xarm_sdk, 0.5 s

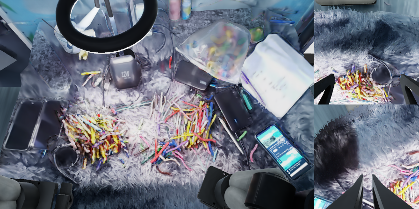R 329 -183 129, -4 6 -100, 39 92 4, 12. L 306 174 154, 3 -2 -100, 3 100 -2, 89. Camera 310 -79 683, 38 6 -92, 5 -100 -5
right.set_servo_cartesian([328.8, -183.2, 128.5, 177.8, -3.7, 157.2])
right.set_gripper_position(109)
left.set_servo_cartesian([306.5, 173.9, 153.7, -178.9, 1.8, 178.6])
left.set_gripper_position(844)

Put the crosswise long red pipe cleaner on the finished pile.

right.set_servo_cartesian([402.1, -179.5, 109.1, 176.1, -7.8, 121.9])
right.set_gripper_position(118)
left.set_servo_cartesian([304.5, 172.9, 151.8, -178.9, 1.8, 178.6])
